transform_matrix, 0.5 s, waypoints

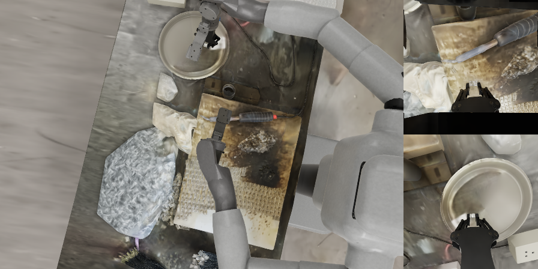R 524 -378 -5, 3 18 -98, 99 -16 0, 17. L 411 -31 14, 0 -17 -99, -100 7 -1, 25. Camera 432 45 1312, 2 -8 -100, -97 -25 0
right matrix: 0.157 0.987 0.030 0.524 0.971 -0.160 0.179 -0.378 0.182 0.001 -0.983 -0.005; gripper: 0.017
left matrix: -0.068 -0.998 -0.004 0.411 -0.983 0.068 -0.170 -0.031 0.170 -0.007 -0.985 0.014; gripper: 0.025

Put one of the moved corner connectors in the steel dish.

right matrix: 0.155 0.987 0.030 0.524 0.971 -0.158 0.178 -0.377 0.180 0.002 -0.984 0.016; gripper: 0.024
left matrix: -0.068 -0.998 -0.003 0.410 -0.983 0.068 -0.170 -0.029 0.170 -0.008 -0.985 0.032; gripper: 0.033
